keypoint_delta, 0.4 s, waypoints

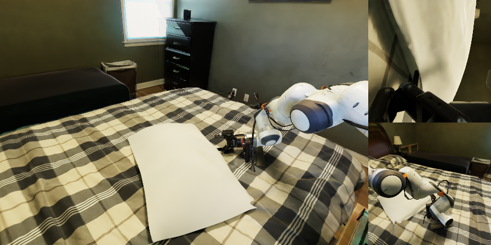R 208 636 848, -98 20 2, -20 -98 1, 88. Camera 747, 3 51 86, 100 -6 0

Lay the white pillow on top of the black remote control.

R464504505502500505500510505
